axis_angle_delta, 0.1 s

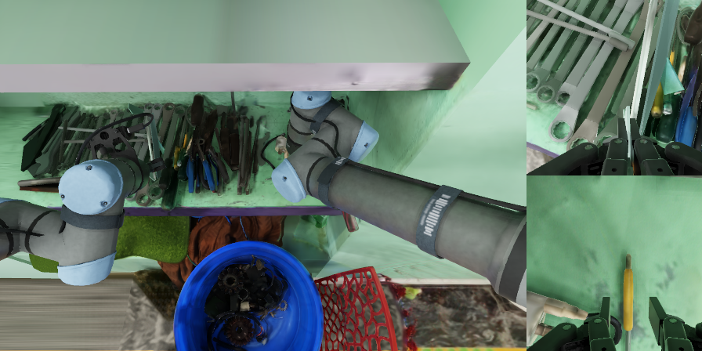R 572 -81 33, -1 0 -100, -97 -25 1, 36. L 496 307 140, 57 17 -81, 39 -92 9, 3. Camera 148 2 756, 48 1 -87, 4 -100 0

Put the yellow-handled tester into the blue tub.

right position: 0.0 0.0 -1.3; rotation: 0.29 -0.96 0.02 0.1; gripper: 3.0
left position: 0.0 0.0 0.0; rotation: 0.42 -0.49 -0.77 0.1; gripper: 0.0
